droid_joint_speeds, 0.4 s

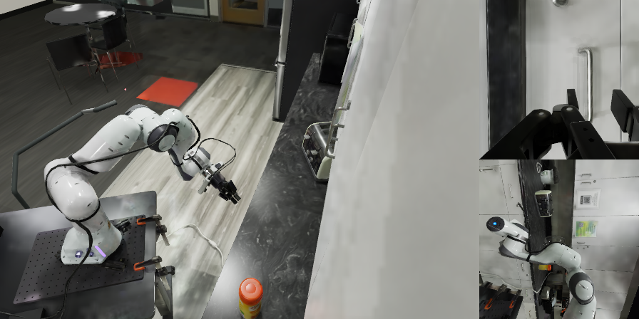R joints 29 62 8 -97 -88 108 58, 589 172 -79, 55 -72 -41, -35 25 -90, 37. Camera 401 -735 1050, 16 72 -68, 98 -22 0

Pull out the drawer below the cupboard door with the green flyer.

[-0.05, 0.13, -0.08, 0.13, -0.06, 0.09, -0.01, 0.59]
